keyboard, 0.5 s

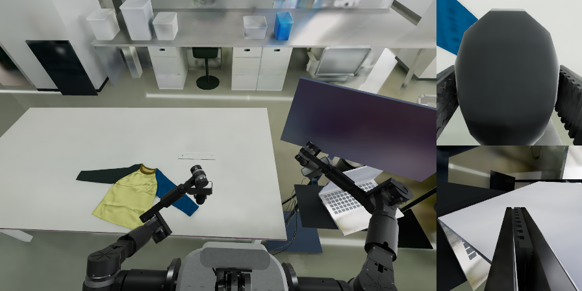R 582 997 634, 73 66 16, 66 -75 5, 0. L -120 1151 572, 0 100 0, 100 0 -4, 60. Camera 1336, -1 77 64, 100 1 0

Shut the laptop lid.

R> d25 r14 w3 e4 l19 L> x5
